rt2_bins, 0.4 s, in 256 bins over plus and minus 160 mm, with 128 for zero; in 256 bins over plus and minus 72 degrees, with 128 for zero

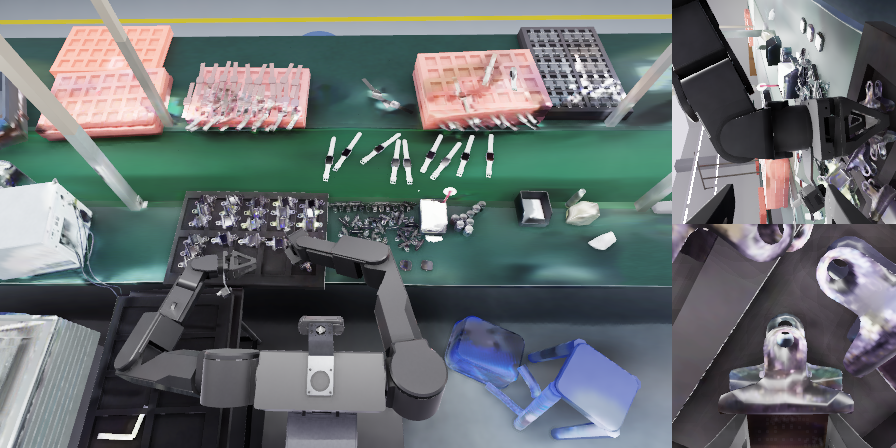R 462 111 32, -1 -1 -100, 57 -82 0, 36. L 383 262 182, 18 -97 -18, -3 18 -98, 44. Camera -86 -47 1352, 47 3 -88, 2 -100 -2

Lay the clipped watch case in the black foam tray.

0 127 128 131 129 128 128 128 128 128 128 128 128 128 138
